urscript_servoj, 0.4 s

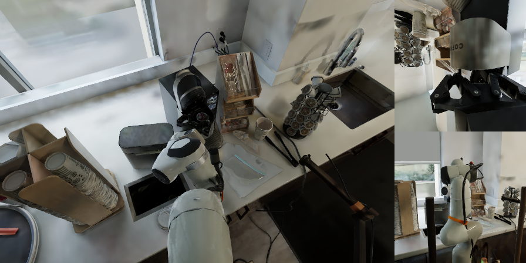R joints 5 5 -27 -115 -116 150 129, 663 -324 309, 62 -75 -23, 77 63 1, 62. Camera 197 -61 958, 51 -27 -82, -47 -89 0
servoj([0.0801, 0.0852, -0.4712, -2.0100, -2.0248, 2.6202, 2.2477])
rq_move(77)

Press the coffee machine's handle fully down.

servoj([0.1837, -0.0369, -0.3599, -2.0089, -1.5466, 2.3700, 1.7415])
rq_move(96)
